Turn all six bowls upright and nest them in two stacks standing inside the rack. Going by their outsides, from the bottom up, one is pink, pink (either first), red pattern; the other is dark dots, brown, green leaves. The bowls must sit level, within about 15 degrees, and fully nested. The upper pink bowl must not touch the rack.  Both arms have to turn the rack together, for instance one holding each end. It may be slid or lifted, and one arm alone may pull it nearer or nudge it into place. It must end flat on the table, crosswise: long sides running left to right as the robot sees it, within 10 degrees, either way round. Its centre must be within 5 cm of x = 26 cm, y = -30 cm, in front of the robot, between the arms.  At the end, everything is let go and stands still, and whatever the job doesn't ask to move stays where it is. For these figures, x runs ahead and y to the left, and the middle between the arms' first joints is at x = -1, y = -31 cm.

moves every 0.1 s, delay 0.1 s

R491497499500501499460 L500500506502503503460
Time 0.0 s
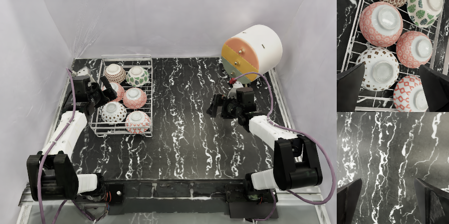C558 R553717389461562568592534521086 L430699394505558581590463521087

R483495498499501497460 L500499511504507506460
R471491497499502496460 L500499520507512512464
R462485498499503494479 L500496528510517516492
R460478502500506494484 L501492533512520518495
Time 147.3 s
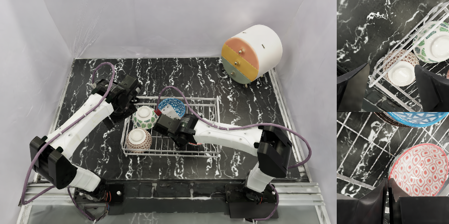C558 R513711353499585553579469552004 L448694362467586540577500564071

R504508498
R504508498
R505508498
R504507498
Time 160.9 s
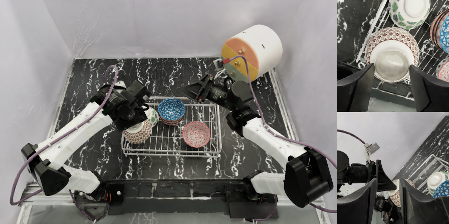C558 R508656375412487546522575562036 L463684354494587549590483541055

L509463509510511470490
L517466514510512469490
L522464518512512468490
L526463521514513466490
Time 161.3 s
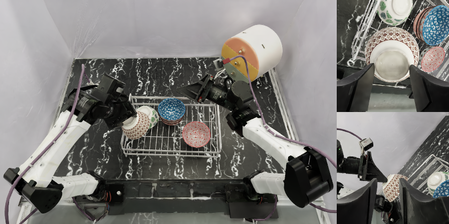C558 R508656375412487546522575562036 L461678355519584552582458538055

L528462524516513465490
L531463526518513465490
L533462528519513465490
L535462529521513464490
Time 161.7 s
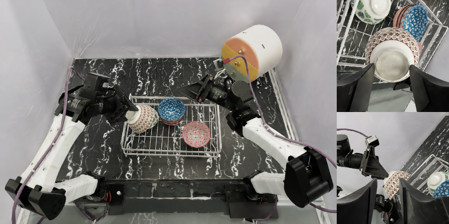C558 R508656375412487546522575562036 L465678361541574553570437534055

L535460530522513463490
L534459531522512462490
L534455531523511462490
L534453531524511462490
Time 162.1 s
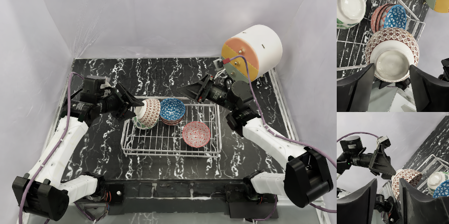C558 R508656375412487546522575562036 L472680368561557555551418528055

L533453530523511463490
L526453523521510470490
L522450520521509473490
L519448516522508476490
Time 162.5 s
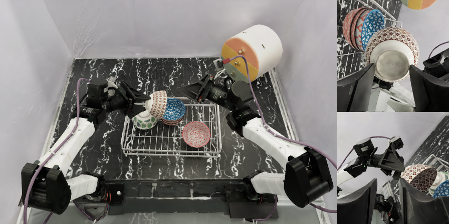C558 R508656375412487546522575562036 L478682375573539556532408523055

L517451514521508477490
L515457511519507480490
L512458506517507484490
L511457504517506486490
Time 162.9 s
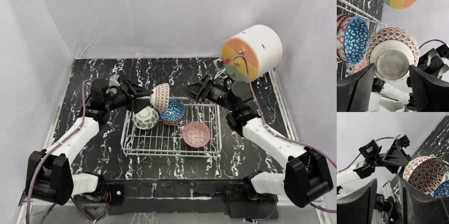C558 R508656375412487546522575562036 L482680380579524557517403517055

L510457502517506486490
L510461503517506486490
L510466503515507487490
L510466501515507488490
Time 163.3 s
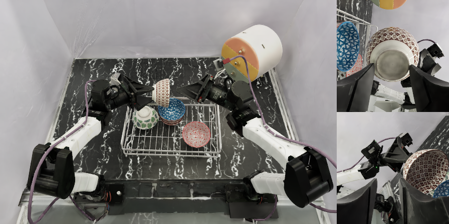C558 R508656375412487546522575562036 L483678383580515558509401513055

L508463498515506491490
L507462494515505493490
L506463492515505494490
L506465492514505495490
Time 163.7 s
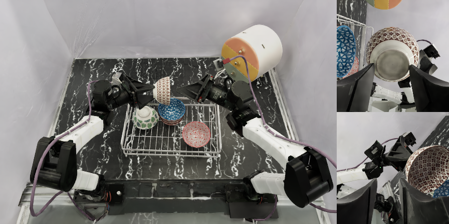C558 R508656375412487546522575562036 L484678385581510557504401512055

L505467493513505495490
L504469494512504496490
L502473495511503497490
L501477497509502498490
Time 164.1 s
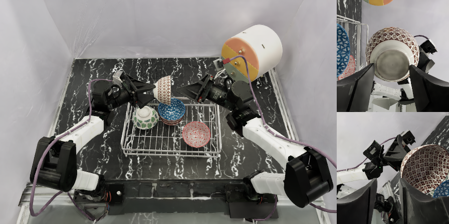C558 R508656375412487546522575562036 L485674383584505554501400507055

L500481499507501498490
L500487502505500499490
L500493503
L499499503
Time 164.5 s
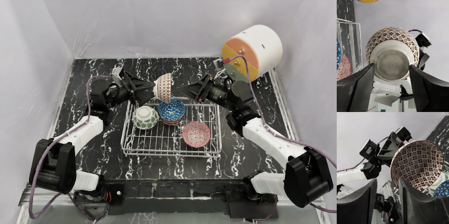C558 R508656375412487546522575562036 L486669382585499553499400500055

L499503503
L499503503
L499503503
L499504503
L499504502
L499504502
L499503502
L500503502
L500503502
L500503501
L500503501
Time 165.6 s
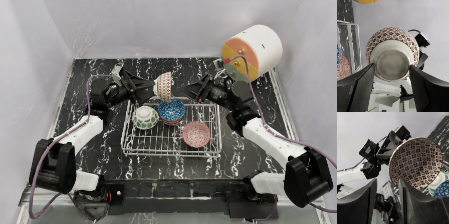C558 R508656375412487546522575562036 L486669383585499553499400499055

L500503501
L500502501
hold
hold
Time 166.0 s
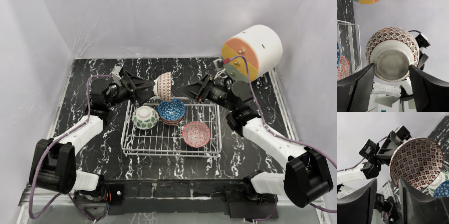C558 R508656375412487546522575562036 L486669383585499553499400500055

hold
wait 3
R497501503
R493502505
R488503508500501501500
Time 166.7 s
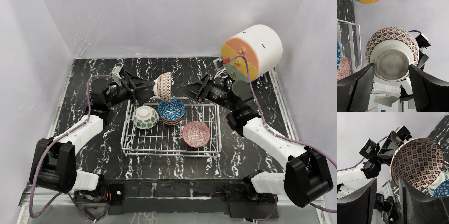C558 R508657376412487546522575562036 L486669383585500553500400500055

R485502510500503502500
R486497508501503503500
R487491506503503503500
R489488506504503504500
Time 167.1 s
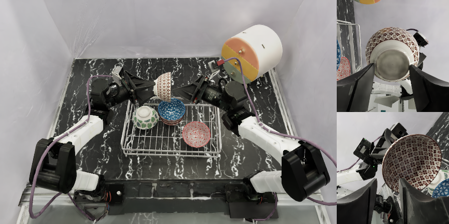C558 R505661377413490547523577560036 L486669383585500553500400500055

R489487506504502504500
R488487506504502503500
R491486505504502503500
R491484504504502503500
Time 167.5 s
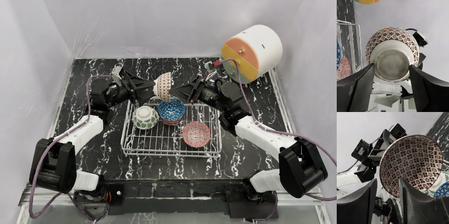C558 R502662378413489548523577559036 L486669383585500553500400500055

R491484504504501503500
R492485504504501503500
R493486504504501503500
R495486503504501503500
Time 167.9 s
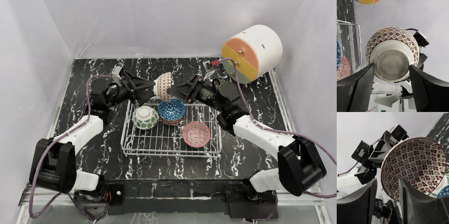C558 R500661378413489549523577559036 L486669383585500553500400500055

R496486502504501502500
R497486502504501502500
R497486502504501502481
R497488502503501502481
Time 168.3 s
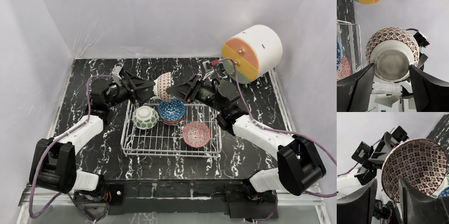C558 R500660379414487549523576561032 L486669383585500553500400500055

R498493502502500502485
R499498501
hold
hold
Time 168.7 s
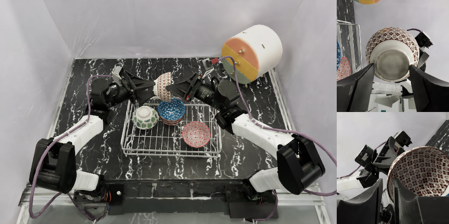C558 R499658379414485549522575562017 L486669383585500553500400500055

hold
R501500499499500500491
R501500499499500500491
R501500499499500500494
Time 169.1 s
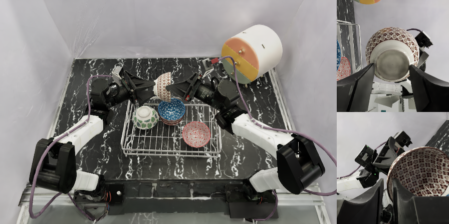C558 R499658379414485549522575562007 L486669383585500553500400500055

hold
hold
hold
R501500499499500500494
R501500499499500500494
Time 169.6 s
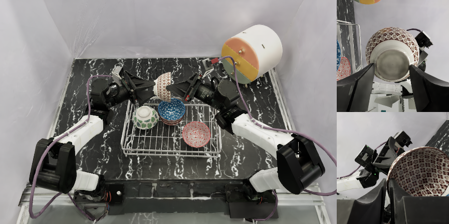C558 R499658379414485549522575562005 L486669383584500554500400500055

hold
hold
hold
hold
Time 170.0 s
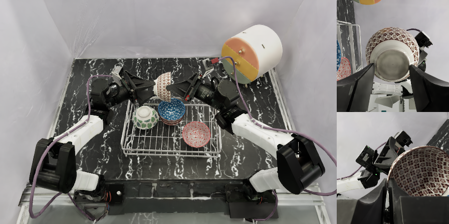C558 R499658379414485549521576561004 L486669383584500554500400499055

hold
hold
hold
hold
hold
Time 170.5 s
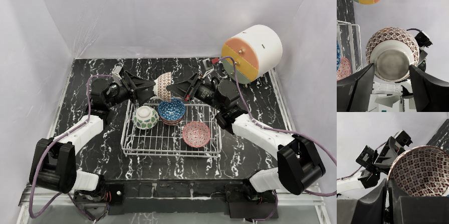C558 R499657379414485549521576561004 L486669383585499553500400499055

L500501500499500500518
L500501500499500500518
L500501500499500500516
R500497500 L500502499
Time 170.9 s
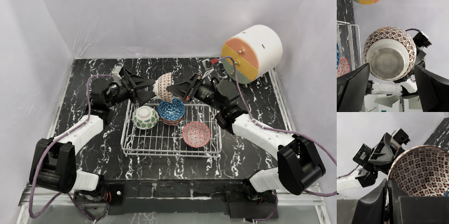C558 R499659379414487549524575561003 L486669383584499553499400499072

R500496500 L500502499
R500496500 L500502499
R499496499 L500502499
R499496499 L500502499
R500496500 L500503499
R500496500 L491502499
R500496500 L482502499
R501498497501499497497 L477505498501503507500
R502501495501499493497 L476508497504505514500
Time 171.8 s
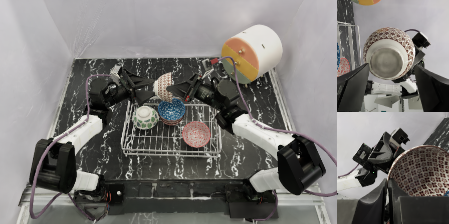C558 R499659379414487549523576561003 L482668384584499555500400499072

R505505490500499485497 L483515495506509520500
R507506485501499477497 L489520494507512524500
R509504481502499473497 L493528492507513527500
R509504480503498470497 L494535492505513528500
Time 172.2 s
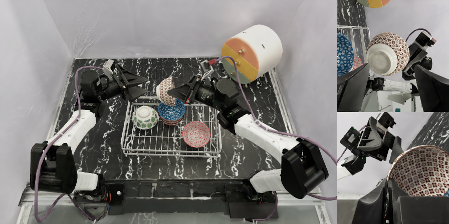C558 R501662377413501549535572560003 L477668385586510551518402489072

R509512478502498468497 L494542493504513529500
R510523479500499466497 L493546493503513529500
R513530481499500465497 L493546493503513529500
R515530481499500464497 L493544492504512529500
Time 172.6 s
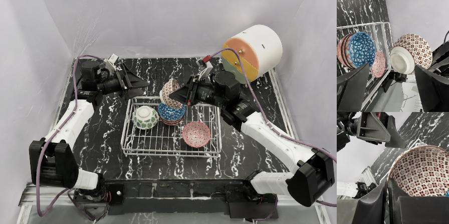C558 R501662372414519547548562562003 L476673385586526545538410479072

R517527480500500465497 L494542492504512529500
R517525481500500465497 L495541492505511529500
R518530482500500464497 L496541492505512529500
R519534483499500463497 L495540492505512529500
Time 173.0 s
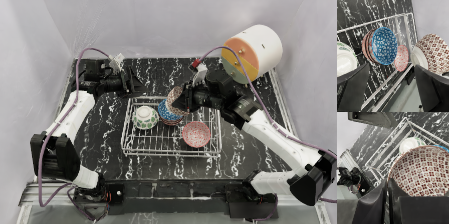C558 R504666365423544546564544563003 L474682386580546540559426467072

R521538483499500463497 L494539494505511529500
R523538483499500463497 L493538494505511529500
R524537484499500463497 L493538494505511530500
R525535485500501463497 L493537495505511530500
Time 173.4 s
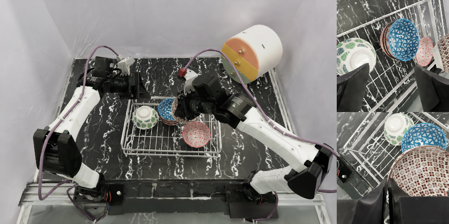C558 R506675360439566545573524564003 L473689385569562537572446456072

R525535486500501463497 L493536496506511530500
R527536486501501463497 L492535496506511529500
R525526491501501470497 L491528496504508522500
R525524493501501473497 L491525497503507520500
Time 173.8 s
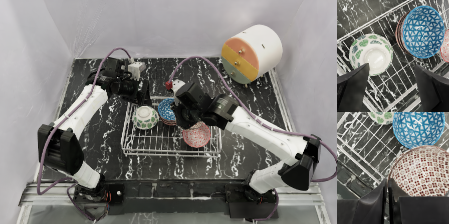C558 R508685355459580544576504565003 L473696385556574537578468446072

R524519495501501475497 L492523497502506518500
R523518495502500476497 L495524496501506517500
R521517495501500477497 L496523495500506516500
R520515496501500480497 L495522495500506515500
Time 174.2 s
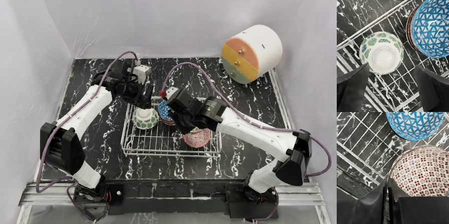C558 R509689354469584544576494565003 L472699385548579539579480442072

R520512497501500482497 L495521495500505514500
R519510498501500484497 L495521494499505513500
R519510498501500485497 L496522494499505513500
R519512498501500484497 L495523494499505514500
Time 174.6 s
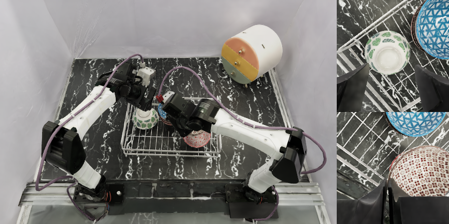C558 R510692353476586544575488565003 L471701386541582541578492438072

R519511497500500485497 L496523493498505512500
R519510497500500485497 L495521493497504509500
R519508497500500486497 L495519493496503507500
R520507497500500487497 L495519493495502506500
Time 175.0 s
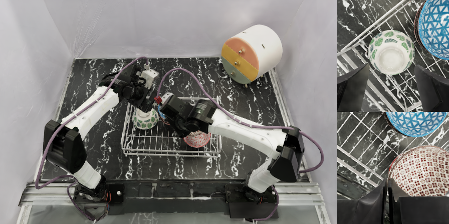C558 R510693353478587544575486565003 L471702386537583542577498436072

R520506497500500488497 L496518492495502505500
R520505497500500488497 L497518492495502504500
R519505497500500488497 L497516491495502504500
R516505496499500490497 L498512492496502503500
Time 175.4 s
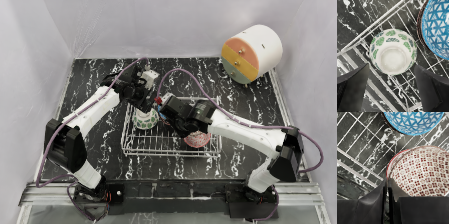C558 R511694353481587545575483564003 L470704386535584541577499436072

R512503497499500493497 L498507495497501502500
R507500498499500496497 L499503497
R503498499 L499501498
R500497500
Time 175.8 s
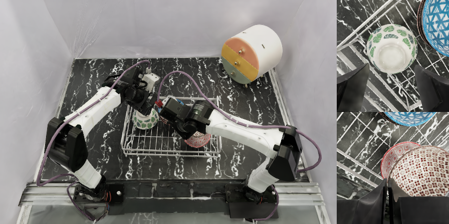C558 R515695353488589545573477565003 L470706384533586538576499435072

R499498500
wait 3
R499507499499500502497 L500505501
R499513498499500503497 L500511502
R499521497498500504497 L500517503
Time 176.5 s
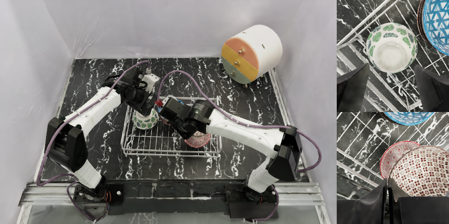C558 R514695353488589545573477565003 L469708383533587536576499435072

R499525497498500504497 L502516506
R498521497498500505497 L503514509503500498500
R495513498499500507497 L504509510504500498500
R494510498500500508497 L503506511504500497500
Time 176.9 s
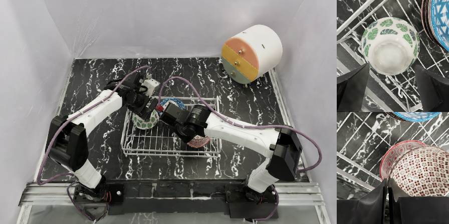C558 R515703352490589544572476565003 L469713383532588535576498435072

R495509497499500507497 L502507509503500498500
R497508496499500506497 L501508507
R497505497499500506497 L502508505
R497506497499500506497 L500507504
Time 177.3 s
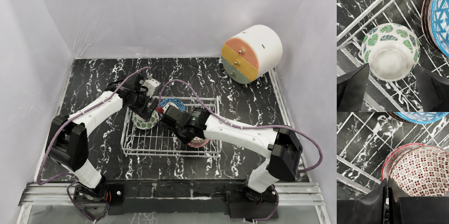C558 R515706352489589544572477565003 L470714384534586537575499434071

R497507496499500506497 L499506503
R498506496499500506497 L499505502
R498503496499500505497 L498505502
R498500496499500506497 L498505502
